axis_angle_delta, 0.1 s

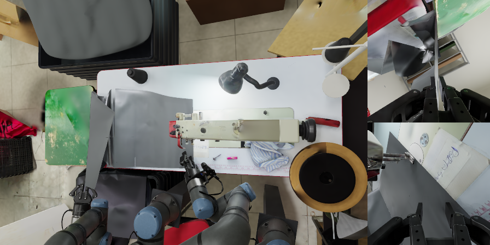R 276 179 30, 53 49 -69, -50 -48 -72, 40. L 99 632 148, 97 12 -21, -1 89 46, 9. Camera 464 -140 1218, -3 29 -96, 13 -95 -29

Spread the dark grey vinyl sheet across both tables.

right position: 0.1 -0.1 -0.2; rotation: -0.65 0.60 -0.45 0.3; gripper: 4.0
left position: -0.3 3.3 1.4; rotation: -0.99 -0.14 0.07 17.2; gripper: 0.0
